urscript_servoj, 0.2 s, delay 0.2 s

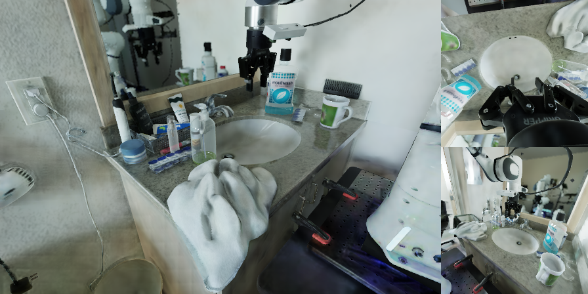R joints 1 -11 -8 -135 -4 124 2, 473 -62 192, 1 -3 -100, 13 99 -3, 59. Camera 68 531 380, 60 -63 -50, -73 -69 -1
servoj([0.0252, -0.1975, -0.1378, -2.3496, -0.0691, 2.1641, 0.0417])
rq_move(83)

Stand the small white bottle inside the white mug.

servoj([0.1240, 0.0412, -0.0188, -2.0963, -0.0051, 2.1319, 0.2484])
rq_move(85)
